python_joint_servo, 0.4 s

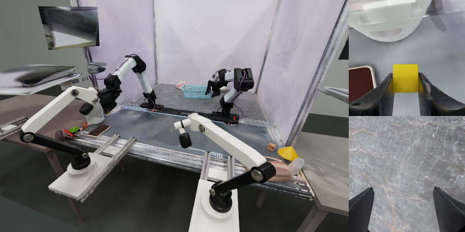R joints 20 44 25 -24 -23 9, 185 -156 97, 48 61 -63, 50 -78 -38, 68. L joints 168 113 86 -63 49 87, -338 483 90, 16 74 -65, 98 -18 4, 24. Camera -1119 -234 550, 85 25 -46, 29 -96 0
right.servo_j([0.355, 0.774, 0.439, -0.416, -0.408, 0.152])
right.gripper.move(0.068)
left.servo_j([2.938, 1.976, 1.501, -1.099, 0.857, 1.526])
left.gripper.move(0.024)

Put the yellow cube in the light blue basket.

right.servo_j([0.039, 0.719, 0.514, -0.757, -0.522, 0.122])
left.servo_j([2.844, 1.660, 1.240, -1.097, 0.672, 1.456])
left.gripper.move(0.000)
